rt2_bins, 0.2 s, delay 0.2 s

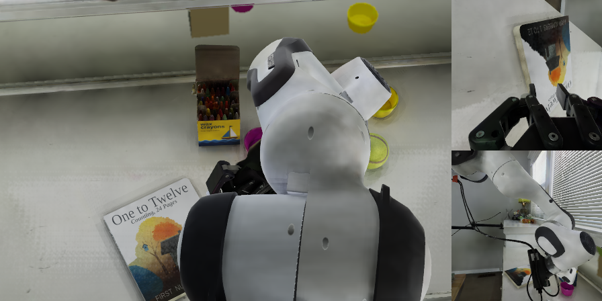R 524 -4 47, -19 71 -67, -2 68 73, 36. Camera 8 50 1149, 49 -7 -87, -14 -99 0

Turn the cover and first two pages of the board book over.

0 128 128 128 128 128 128 151
